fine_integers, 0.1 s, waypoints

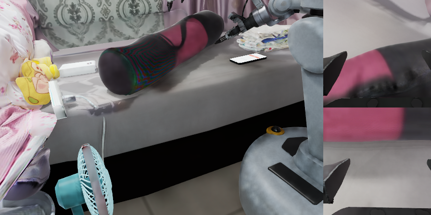R 479 58 63, 66 50 -56, 58 -81 -4, 98. L 663 184 214, 56 -7 -82, 33 -90 30, 98. Camera -463 773 353, 81 -35 -48, -42 -91 -6
47854,5814,6313,-24053,-7472,-12613,9840,66331,18399,21381,27609,6064,8290,9840

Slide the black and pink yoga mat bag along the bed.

50549,7591,2745,-24052,-7419,-12744,9840,67506,19320,17267,27583,6033,8315,9840
